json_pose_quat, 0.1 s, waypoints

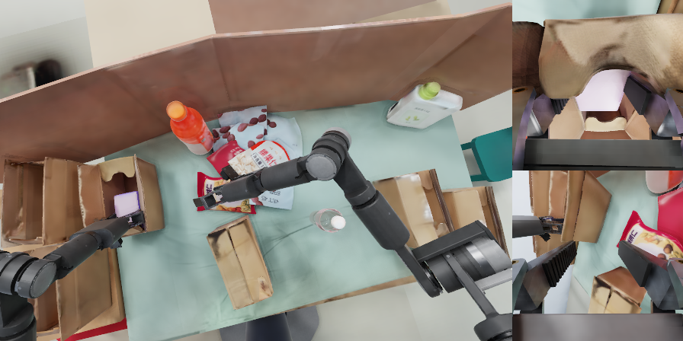R 571 20 208, 5 72 -70, 25 -68 -69, 61. L 590 257 125, 26 -2 -96, 10 99 0, 59. Camera 526 -94 868, 11 -4 -99, -27 -96 0
{"right": {"position": [0.571, 0.020, 0.208], "rotation": [0.384, -0.914, -0.108, -0.073], "gripper": 0.061}, "left": {"position": [0.590, 0.257, 0.125], "rotation": [0.132, 0.052, 0.990, -0.006], "gripper": 0.059}}

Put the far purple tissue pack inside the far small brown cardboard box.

{"right": {"position": [0.568, 0.037, 0.205], "rotation": [0.382, -0.915, -0.109, -0.069], "gripper": 0.060}, "left": {"position": [0.572, 0.246, 0.125], "rotation": [0.131, 0.036, 0.991, -0.002], "gripper": 0.052}}
